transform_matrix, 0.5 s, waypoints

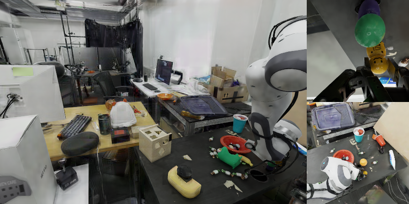R 299 -338 59, -33 -55 -77, 84 -54 2, 30. Camera 250 598 603, 71 -61 -35, -65 -76 1
matrix: 0.421 0.844 -0.331 0.299 0.641 -0.535 -0.550 -0.338 -0.642 0.019 -0.766 0.059; gripper: 0.030

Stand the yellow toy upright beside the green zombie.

matrix: 0.420 0.847 -0.326 0.298 0.652 -0.531 -0.542 -0.339 -0.632 0.015 -0.775 0.052; gripper: 0.000
